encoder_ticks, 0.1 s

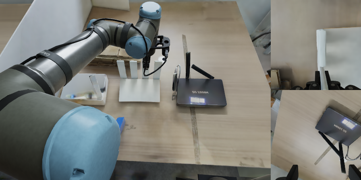R joints -72 -52 -114 -75 81 165, 369 -366 416, 48 1 -88, -45 86 -24, 81. L joints -105 -110 -92 -69 92 76, 548 28 147, -3 1 -100, -100 1 3, 9. Camera 78 20 791, 46 7 -89, 7 -100 -4
1228,1459,754,1193,2975,3928,81,857,795,997,1261,3089,2910,9

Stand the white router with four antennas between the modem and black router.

1228,1459,754,1193,2975,3928,82,857,795,997,1261,3089,2910,45
